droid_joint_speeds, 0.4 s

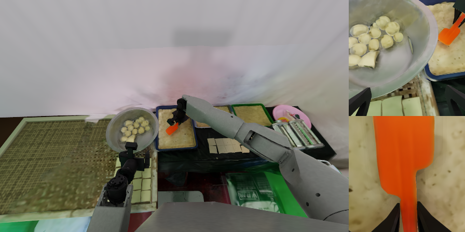R joints -49 -20 72 70 28 -4 78, 587 15 53, -9 12 -99, 74 67 1, 21. L joints -42 7 2 -140 5 46 2, 340 226 188, 78 -7 -62, -9 -100 0, 89. Torso joints -123. Base. Head 0 56. Camera 160 59 785, 55 -2 -83, -1 -100 2

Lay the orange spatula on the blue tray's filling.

[0.03, 0.04, 0.03, -0.08, 0.01, 0.03, -0.05, 0.60, 0.00, 0.00, 0.00, 0.00, 0.00, 0.00, 0.00, 0.01, 0.000, 0.000, 0.000, 0.000, 0.00, 0.00]
